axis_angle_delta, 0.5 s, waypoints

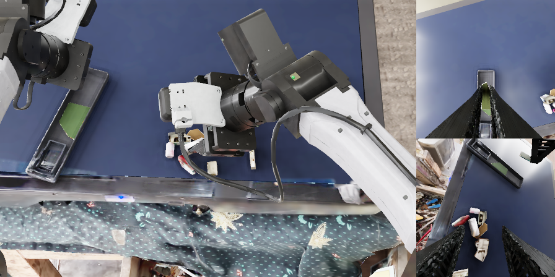R 451 80 163, 19 63 -75, 94 10 32, 63. L 545 254 190, 51 -16 -85, -33 -94 -2, 15. Camera -15 21 940, 50 5 -87, 1 -100 -5

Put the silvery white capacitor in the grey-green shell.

right position: -0.7 -0.3 -1.9; rotation: -0.56 0.83 0.01 1.9; gripper: 4.8
left position: 1.5 -0.4 -3.9; rotation: 0.11 0.99 0.01 5.4; gripper: 1.1
